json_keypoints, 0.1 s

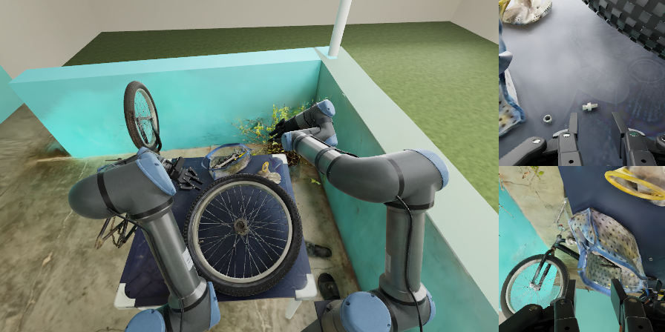R 761 -144 230, 28 67 -69, -96 18 -21, 34. L 615 231 63, -17 -77 -62, -97 25 -4, 31. Camera -88 15 969, 67 -4 -74, -7 -100 -2
{"right": {"points": [728.1, -224.9, 312.9, 786.9, -149.1, 236.0, 735.3, -139.6, 224.6]}, "left": {"points": [635.5, 323.1, 137.0, 589.7, 237.6, 61.9, 639.4, 224.6, 64.0]}}

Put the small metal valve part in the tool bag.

{"right": {"points": [728.1, -224.7, 313.0, 787.1, -149.0, 236.0, 735.1, -139.5, 224.5]}, "left": {"points": [626.6, 326.3, 125.7, 587.0, 235.0, 53.9, 638.1, 227.7, 53.5]}}
